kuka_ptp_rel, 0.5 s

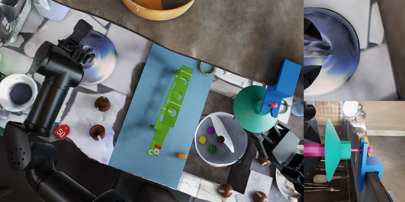R joints -36 -41 17 -143 -79 32 -4, 382 26 747, 42 88 23, 90 -43 0, 22. L joints -29 65 -18 -85 29 67 -40, 491 534 287, 39 -12 -91, -30 -96 0, 46. Camera 217 299 1380, 16 -7 -98, 33 -94 12

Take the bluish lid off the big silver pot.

R: PTP_REL {A1 1.47, A2 -0.22, A3 0.12, A4 -0.34, A5 1.39, A6 -0.76, A7 0.81}
R: GRIP(0.0)
L: GRIP(46.5)
